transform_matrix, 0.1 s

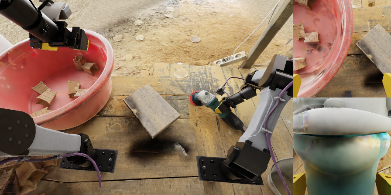R 337 -346 61, -16 68 -72, 70 -43 -57, 75. L 280 297 496, 47 -2 -89, -2 -100 1, 93. Camera -79 8 751, 56 7 -82, 8 -100 -4
right matrix: 0.693 0.702 -0.162 0.337 0.595 -0.432 0.678 -0.346 0.406 -0.566 -0.717 0.061; gripper: 0.075
left matrix: 0.885 -0.020 0.465 0.280 -0.011 -1.000 -0.021 0.297 0.465 0.013 -0.885 0.496; gripper: 0.093

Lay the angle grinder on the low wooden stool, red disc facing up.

right matrix: 0.715 0.699 -0.008 0.345 0.591 -0.598 0.542 -0.346 0.374 -0.392 -0.841 0.103; gripper: 0.034
left matrix: 0.885 -0.020 0.465 0.279 -0.011 -1.000 -0.021 0.297 0.465 0.014 -0.885 0.496
